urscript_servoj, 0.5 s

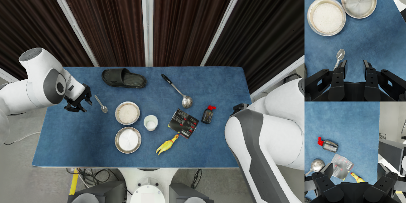R joints -6 -35 -10 -154 -6 118 34, 331 -349 283, -1 2 -100, -100 1 1, 85. L joints -5 0 10 -138 -11 129 87, 450 266 173, -13 -16 -98, -87 50 4, 31. Camera 194 -50 893, 37 1 -93, 3 -100 0
servoj([-0.1081, -0.6157, -0.1803, -2.6924, -0.0978, 2.0676, 0.5868]) # right
rq_move(0) # right
servoj([-0.0862, -0.0012, 0.1786, -2.4103, -0.1842, 2.2494, 1.5201]) # left
rq_move(162) # left

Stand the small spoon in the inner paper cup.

servoj([-0.1498, -0.4990, -0.2634, -2.6388, -0.1518, 2.1339, 0.4789]) # right
servoj([-0.0482, 0.3853, 0.1663, -2.0971, -0.3081, 2.1872, 1.8658]) # left
